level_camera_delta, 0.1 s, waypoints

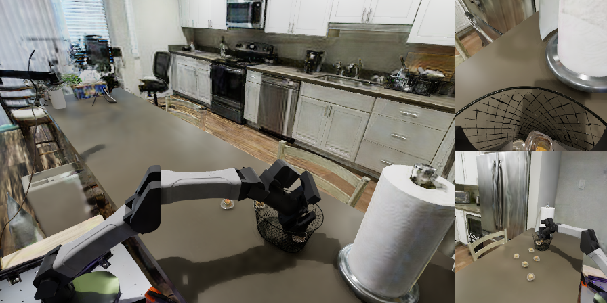R 233 531 511, 80 59 5, -3 13 -99, 51. Camera 578, 2 48 88, 100 -3 0

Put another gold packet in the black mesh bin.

R480440503501499498499
